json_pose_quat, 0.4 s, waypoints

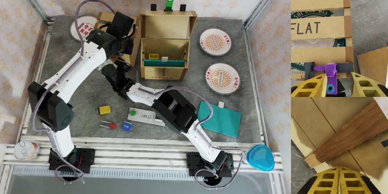R 455 124 74, 92 15 -36, 36 -64 67, 0. L 467 82 189, 58 -5 -81, -16 -99 -4, 32. Camera 10 -29 844, 32 2 -95, 3 -100 -1
{"right": {"position": [0.455, 0.124, 0.074], "rotation": [0.179, 0.730, 0.381, 0.538], "gripper": 0.000}, "left": {"position": [0.467, 0.082, 0.189], "rotation": [0.003, 0.949, -0.082, 0.305], "gripper": 0.032}}

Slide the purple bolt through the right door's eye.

{"right": {"position": [0.460, 0.135, 0.064], "rotation": [0.170, 0.721, 0.389, 0.548]}, "left": {"position": [0.466, 0.083, 0.203], "rotation": [0.021, 0.945, -0.080, 0.317]}}
